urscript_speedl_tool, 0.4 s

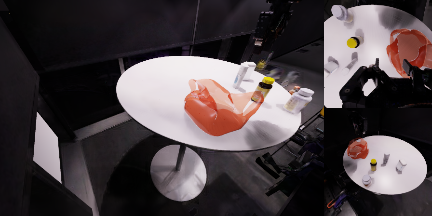R 313 101 425, 5 100 -2, -82 3 -57, 61. Camera 332, 2 62 78, 100 -3 0

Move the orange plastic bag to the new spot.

speedl(in_tool([-0.063, 0.049, 0.118, -0.01, -0.04, -0.10]), a=5)
rq_move(80)
